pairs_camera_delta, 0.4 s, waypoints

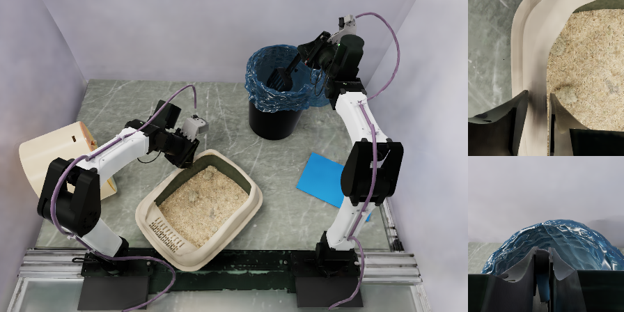R 214 -332 934, -32 -78 54, 84 3 55, 11. L -146 20 973, 47 22 85, 66 55 -51, 21. Camera 965, 3 -51 -86

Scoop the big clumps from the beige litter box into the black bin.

R: position x=+2 y=-6 z=-6 rotation rx=+1.0 ry=-1.4 rz=-0.1 grip=-11 | L: position x=-4 y=+6 z=+5 rotation rx=-0.8 ry=-0.8 rz=+0.7 grip=-9
